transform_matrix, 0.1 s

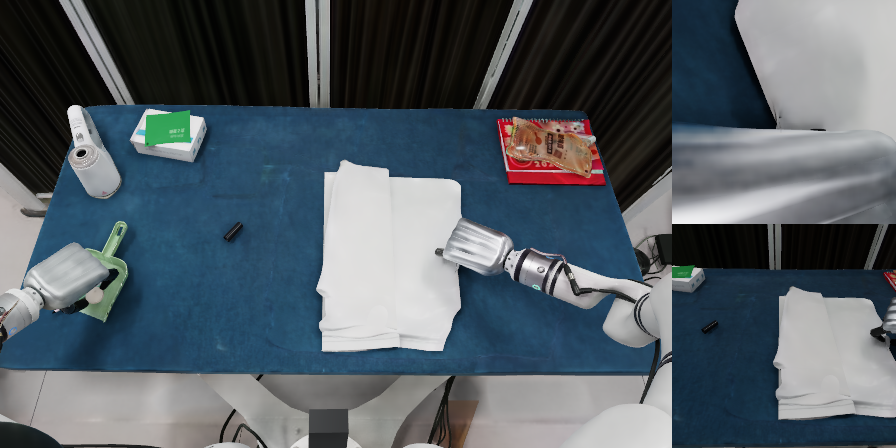R 402 -245 12, 2 10 -100, 37 92 10, 9, tips -18 98 106, -37 112 135, -42 82 97, -58 80 90, -63 82 58. L 307 422 41, -1 0 -100, 78 -63 -1, 29, tips 7 92 121, 23 116 143, 29 82 92, 42 78 76, 60 72 74. Camera 21 -2 842, 48 -1 -88, 1 -100 1
right matrix: -0.929 0.370 0.023 0.402 0.371 0.924 0.096 -0.245 0.014 0.098 -0.995 0.012; gripper: 0.009; thumb: -0.018 0.098 0.106; index: -0.037 0.112 0.135; middle: -0.042 0.082 0.097; ring: -0.058 0.080 0.090; little: -0.063 0.082 0.058
left matrix: 0.627 0.779 -0.008 0.307 0.779 -0.627 -0.002 0.422 -0.007 -0.006 -1.000 0.041; gripper: 0.029; thumb: 0.007 0.092 0.121; index: 0.023 0.116 0.143; middle: 0.029 0.082 0.092; ring: 0.042 0.078 0.076; little: 0.060 0.072 0.074

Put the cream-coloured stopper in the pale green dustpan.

right matrix: -0.928 0.371 0.023 0.402 0.372 0.924 0.095 -0.246 0.014 0.097 -0.995 0.012; gripper: 0.000; index: -0.036 0.111 0.135
left matrix: 0.623 0.782 -0.010 0.307 0.782 -0.623 0.000 0.423 -0.006 -0.008 -1.000 0.031; gripper: 0.000; thumb: 0.007 0.091 0.122
